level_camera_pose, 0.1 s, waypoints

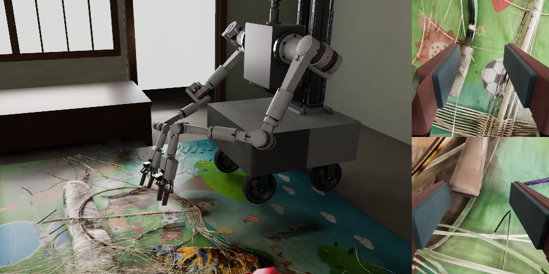R -314 941 1843, -33 87 -37, -70 4 72, 54. L -186 832 1494, -20 97 -13, -53 1 85, 40. Camera 960, 0 34 94, 100 0 0
R422735711467587463430504572054 L453708624480597487447501585040

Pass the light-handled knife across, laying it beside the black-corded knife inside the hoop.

R422735711465587465434504575054 L454708623480597486447501585042
